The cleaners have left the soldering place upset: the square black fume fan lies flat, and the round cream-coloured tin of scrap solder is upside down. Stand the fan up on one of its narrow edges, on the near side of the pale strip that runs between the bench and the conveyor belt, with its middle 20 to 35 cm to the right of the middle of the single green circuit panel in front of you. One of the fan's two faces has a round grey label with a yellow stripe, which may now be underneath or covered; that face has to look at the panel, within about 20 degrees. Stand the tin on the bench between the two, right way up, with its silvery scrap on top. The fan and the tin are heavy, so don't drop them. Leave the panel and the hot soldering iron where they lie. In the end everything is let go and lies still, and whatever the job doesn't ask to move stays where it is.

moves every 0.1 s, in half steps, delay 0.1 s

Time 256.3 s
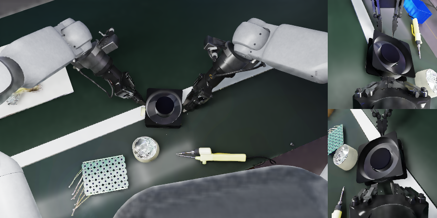C574 R514738318446575461505549587029e606628297 L483737321561567458495450414000e412626290

R477486507e486486510 L525488501
R474484509 L527486500
R472482508502500507500 L530484499
R473482506502500507500 L530486499
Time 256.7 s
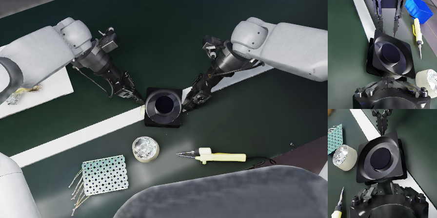C574 R513738318447575461506550587029e604627298 L483737321561567459497450413000e412626290

R474482504502500507500 L531486495500504494500
R474482504502500507500 L531486495500504494500
R474482504500500506500 L531486495500504494500
R474482504502500507500 L532486493500502494500
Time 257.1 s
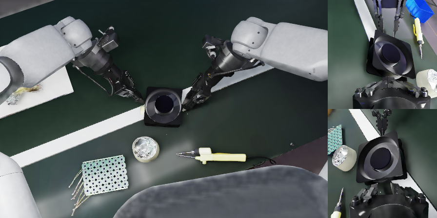C574 R513738319447575461506550587029e604627298 L483737322561568459496450413000e412626290

R474482504502500507500 L532486493500502494500
R474482502502500507500 L532486493498502493500
R474482502502498507500 L530486491498502493500
R474482502502498507500 L530486491498502493500
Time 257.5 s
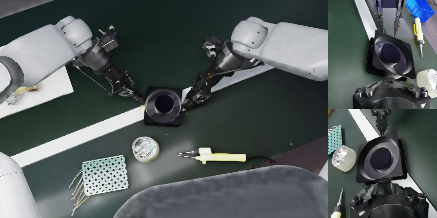C574 R513738319447575461507550587029e604627298 L483737322560568459497451413000e412626290

R474482502502498507500 L530486491498502493500
R474474502502498507500 L532476491498502493500
R474464502502498507500 L532468491498502493500
R475450507517496505500 L531454495516500490500
R474442511534494506500 L528446496533498489500
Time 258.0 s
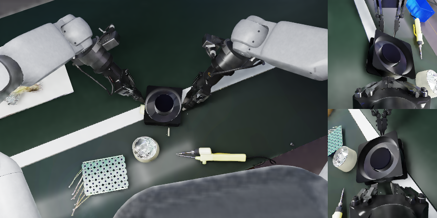C574 R514736319447576463507547588029e606625297 L483735323560569461497453412000e411623289

R468442507540492506500 L528444492537500491500
R468450502540490506500 L529452488536500492500
R468454502540490506500 L531458487536500492500
R466454500539488508500 L530460484536500492500
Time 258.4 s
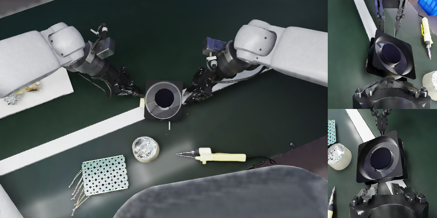C574 R514731323449585483505522597029e613620290 L483729325562577483501478402000e400612280

R465454499539488508500 L531462482538502493500e453474450
R463456497539488508500 L531462482538502493500e455482450
R466458496539488508500 L535462484536500492500
R468462494539488508500 L535464482536500492500
